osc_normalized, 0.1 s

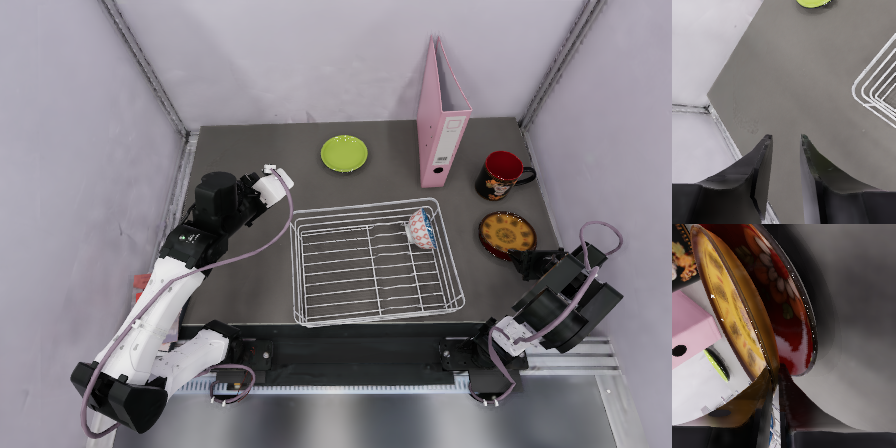R 253 -433 47, 71 0 -70, -70 2 -71, 6. L 302 214 283, 82 -33 -46, -56 -61 -56, 24. Camera -154 16 964, 48 3 -88, 0 -100 -3

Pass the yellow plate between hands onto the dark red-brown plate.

[0.004, -0.003, -0.010, 0.000, 0.000, 0.000, 1.00, 0.000, 0.000, 0.000, 0.000, 0.000, 0.000, 0.47]
